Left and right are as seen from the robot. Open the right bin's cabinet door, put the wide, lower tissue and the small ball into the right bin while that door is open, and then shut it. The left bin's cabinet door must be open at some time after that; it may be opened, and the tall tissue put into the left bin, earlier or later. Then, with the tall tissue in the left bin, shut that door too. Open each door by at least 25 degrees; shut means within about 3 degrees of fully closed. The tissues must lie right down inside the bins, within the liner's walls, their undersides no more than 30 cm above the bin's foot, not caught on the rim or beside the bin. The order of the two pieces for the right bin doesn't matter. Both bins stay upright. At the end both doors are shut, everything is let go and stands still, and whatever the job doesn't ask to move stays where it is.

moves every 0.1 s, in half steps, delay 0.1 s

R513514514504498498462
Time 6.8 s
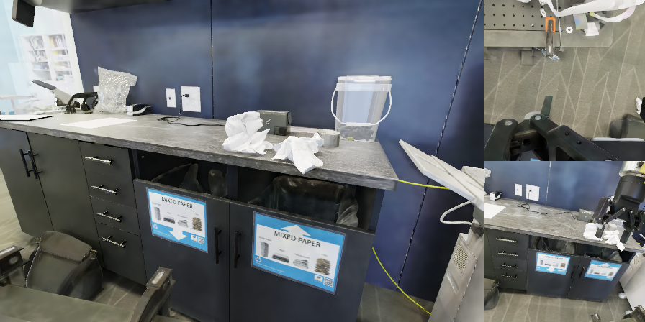C519 R417487334482596478403487520088e438394232

R527530527508498499462
R554558555515494495464
R579580577521492493474
R596596591525490492484
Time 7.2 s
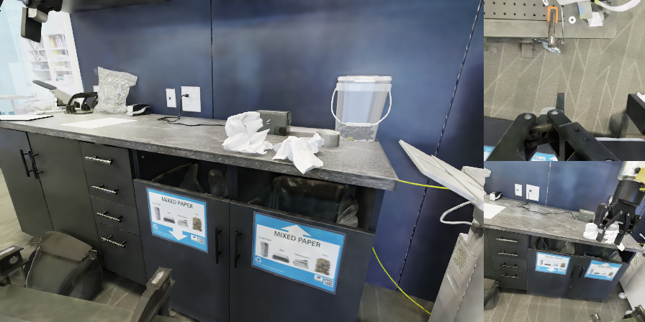C519 R423494342485598486402487517053e439393237

R604604599526488491494
R605608603528488490500
R605608603528486490500
R604608603528486490500
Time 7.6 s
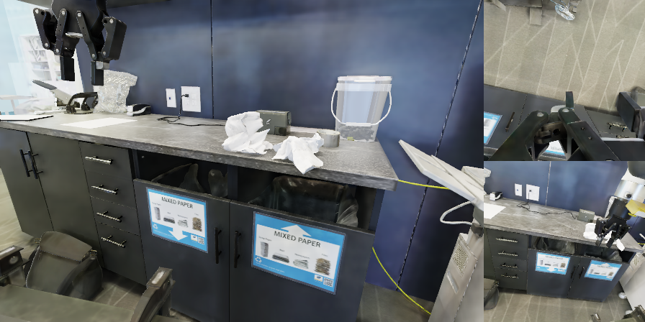C519 R438510357489599501401489511050e440392249

R604608605528486490500
R604608605528486490500
R605610607528486488500
R605610607528488488500
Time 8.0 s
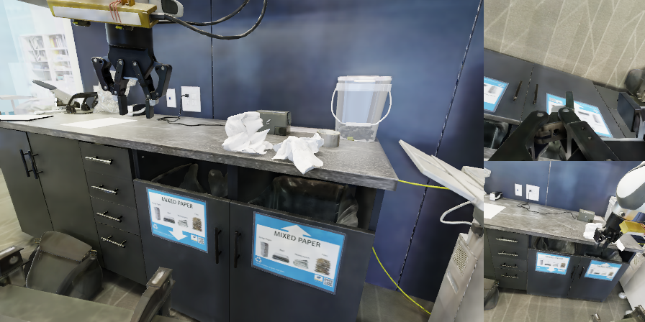C519 R452525371494599516400493504050e444392268

R605610612528488488500
R602614615526490491500
R601620613526492491500
R589638601523502492500
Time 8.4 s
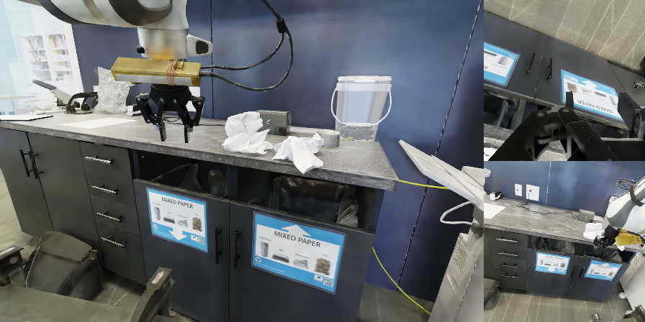C519 R465539383497596528400497500050e449398286

R578654589517510493500
R561668571512520497500
R553676562508526499500
R547678554508530499500
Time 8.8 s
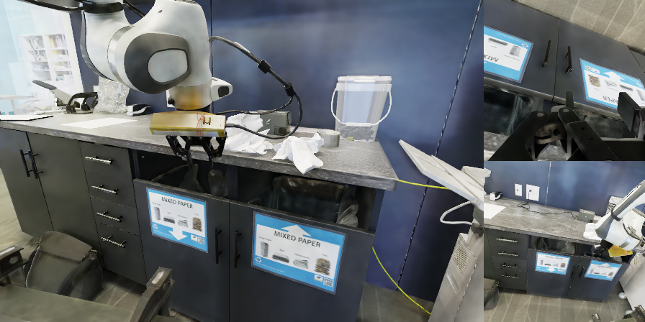C519 R475561391503594533400500507050e459413307

R546678552508534499500
R546678556508536499500
R548676560509536500500
R554670575510532498500
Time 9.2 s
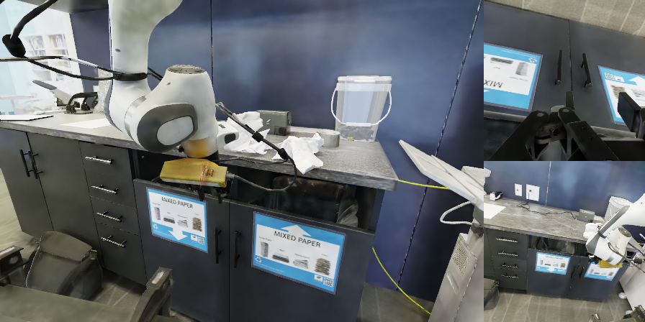C519 R480586395508594534403500522050e466434323

R563666586510528498500
R565652594511524495500
R563640599510520493500
R549612588508514494500
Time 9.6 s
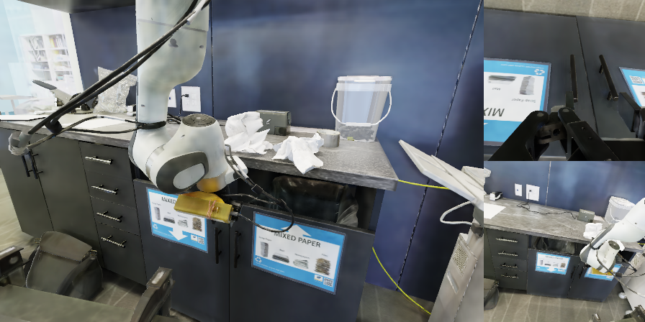C519 R489608404512593535406500534050e468457331

R534588574507510497500
R522552556506506498500
R515528539504504498500
R509512526
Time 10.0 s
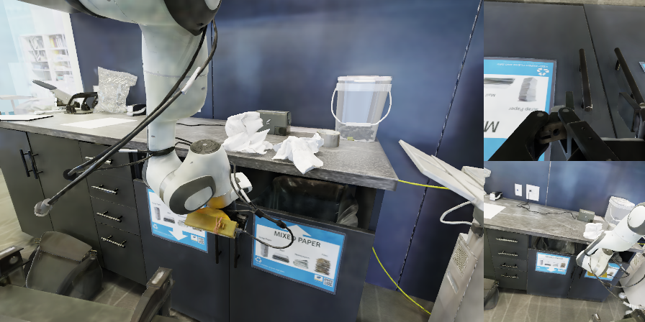C519 R493619411515591537407501537050e465471334

R505504517
R503502512
R501502508
R502502506
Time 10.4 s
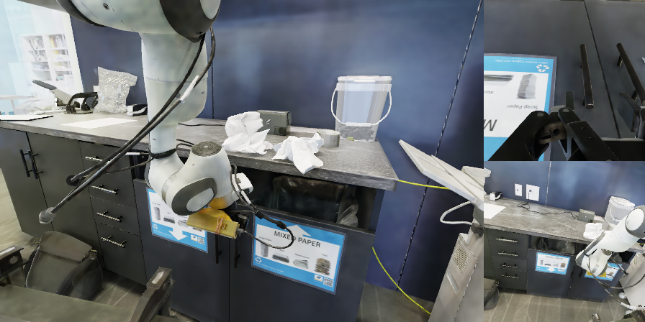C519 R493619413515591538407500537050e465473334

R502502504
hold
hold
hold
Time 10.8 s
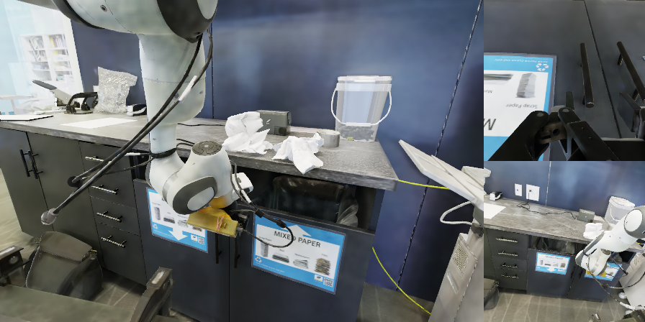C519 R493619413516591537407500538050e464473334

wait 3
R504518514
R509540526499500503500
R516566543496500502500
R520584557
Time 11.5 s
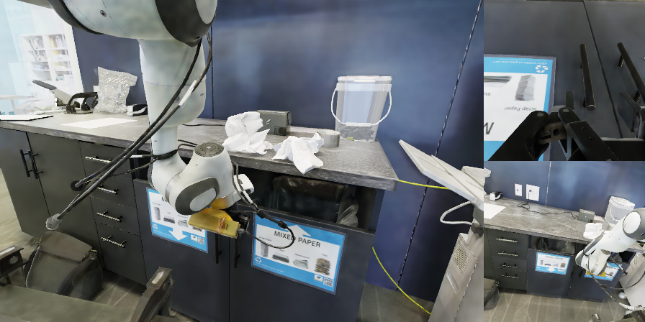C519 R494622415514592536407499538050e462478334

R518582557497498499500
R515576555
R511554541
R510534528
